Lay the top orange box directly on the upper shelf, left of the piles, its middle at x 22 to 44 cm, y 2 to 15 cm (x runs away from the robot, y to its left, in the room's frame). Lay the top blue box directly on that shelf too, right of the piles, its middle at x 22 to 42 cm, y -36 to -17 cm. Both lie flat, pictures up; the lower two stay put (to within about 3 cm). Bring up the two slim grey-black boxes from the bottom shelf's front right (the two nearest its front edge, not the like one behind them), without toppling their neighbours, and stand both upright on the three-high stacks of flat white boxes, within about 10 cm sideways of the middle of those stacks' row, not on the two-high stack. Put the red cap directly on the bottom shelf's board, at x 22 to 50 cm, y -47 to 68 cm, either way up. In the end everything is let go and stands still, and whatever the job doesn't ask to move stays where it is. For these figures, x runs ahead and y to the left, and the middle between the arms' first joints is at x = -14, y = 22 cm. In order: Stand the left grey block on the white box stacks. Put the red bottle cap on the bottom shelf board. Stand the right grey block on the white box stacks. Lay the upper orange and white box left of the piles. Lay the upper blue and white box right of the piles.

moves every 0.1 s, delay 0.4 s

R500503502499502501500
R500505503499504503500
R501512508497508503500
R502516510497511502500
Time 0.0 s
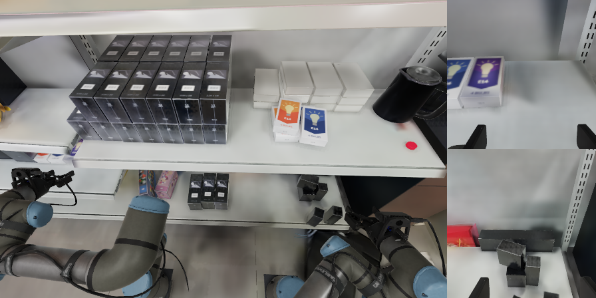C553 R619690329506553585600498495088 L318693373504553585600499495088

R502523516495516501500
R503527517495519501500
R503530519495521502500
R504532519496521502500
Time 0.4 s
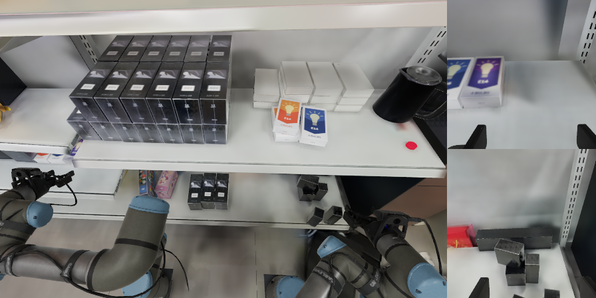C553 R619693330510555583599500488088 L318693373504553585600499495088

R502534519496522502500
R501535520496523502500
R498534518498524501500
R497534517499524501500
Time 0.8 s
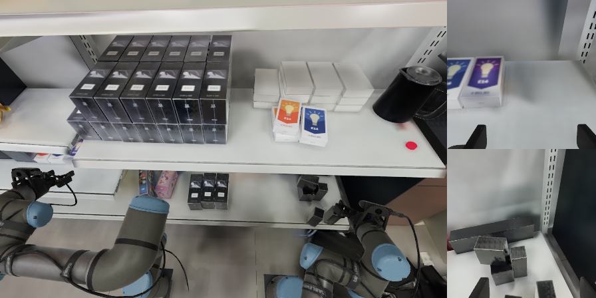C553 R621702336528561575594500465088 L318693373504553585600499495088

R495533515500523500500
R495532514500522500500
R493532513500521499500
R492531512500521499500
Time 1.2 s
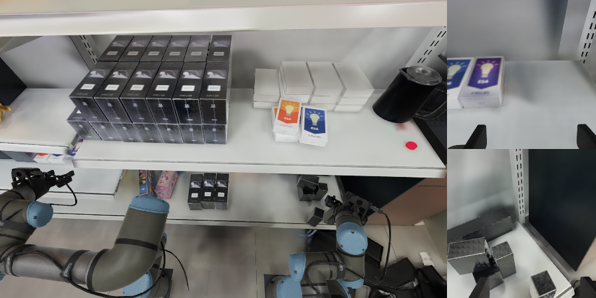C553 R621715343546564561580500439088 L318693373504553585600499495088

R490532511501522498500
R489531510501522498500
R487531510502523497500
R487532510501523496500
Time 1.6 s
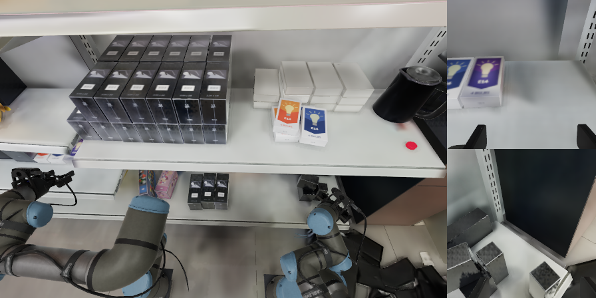C553 R619727348562564546560500420088 L318693373504553585600499495088

R485534509501525495500
R484536508501526495500
R481536507501527494500
R480537507500527494500
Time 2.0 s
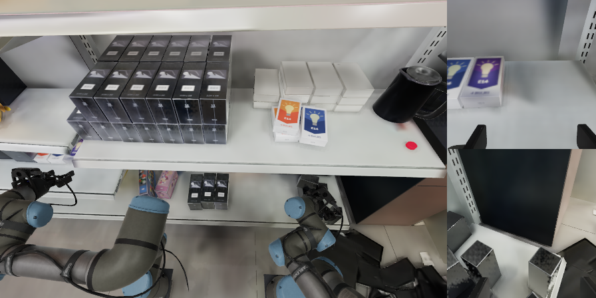C553 R615738351574562527535500406088 L318693373504553585600499495088

R480535506499526493500
R482534505499525494500
R484529504499522494500
R486525503499519495500
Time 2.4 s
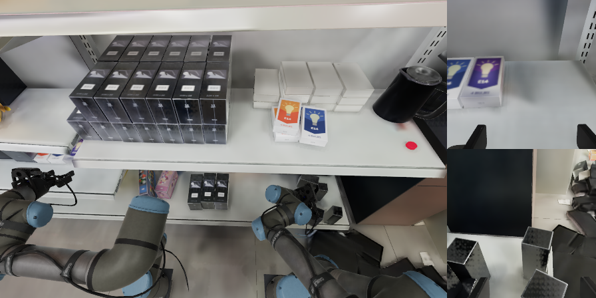C553 R609751354583556502503500400088 L318693373504553585600499495088

R489519502499515496500
R491516502499512497500
R494510502499508498500
R496507501499505498500
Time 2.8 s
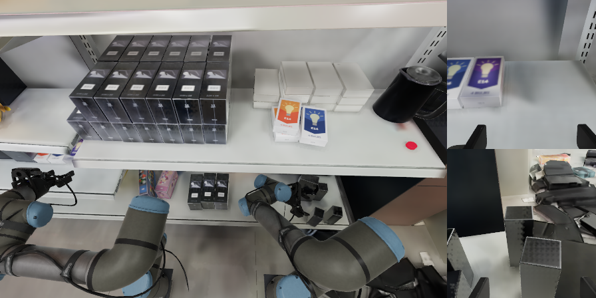C553 R602763355584549476473499404088 L318693373504553585600499495088

R499503500
hold
hold
hold
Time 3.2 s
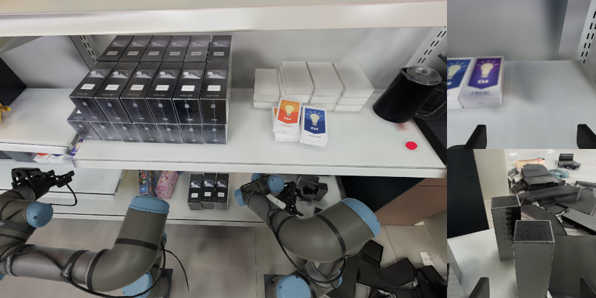C553 R599768356581546464460500408088 L318693373504553585600499495088

R504501498500501500490
R508502496500501500490
R519505490500501499491
R527506486
R531511485
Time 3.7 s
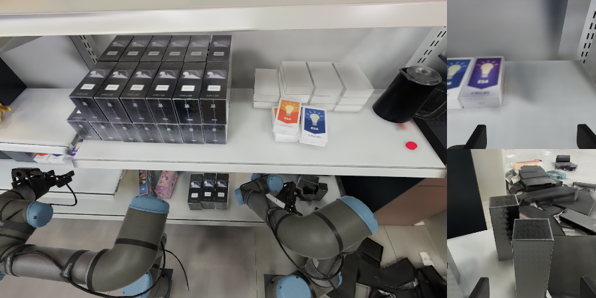C553 R599768356581545463459500409088 L318693373504553585600499495088

R528515486499500499500
R523518489
R519517490499500498500
R513511494
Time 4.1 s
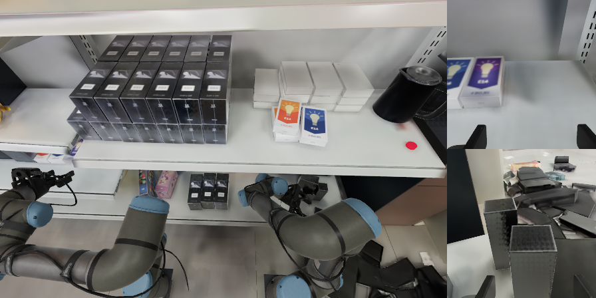C553 R606770352581544462458500409078 L318693373504553585600499495088

R508507495
R504503498499500500460
R502502498499500500460
R501500499500500500460
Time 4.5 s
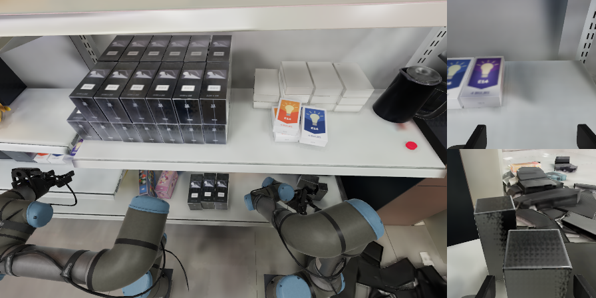C553 R614776349582543462457500409078 L318693373504553585600499495088

R500500500500499500460
R500500500500499500460
R500499500500499500460
R500492499500500500460
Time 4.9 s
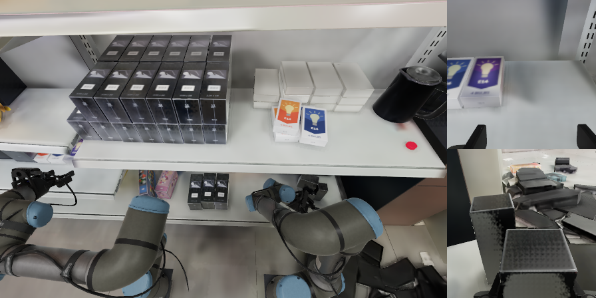C553 R616777348582542461457500410053 L318693373504553585600499495088

R500485499
R500480499
R500479499
R500486500
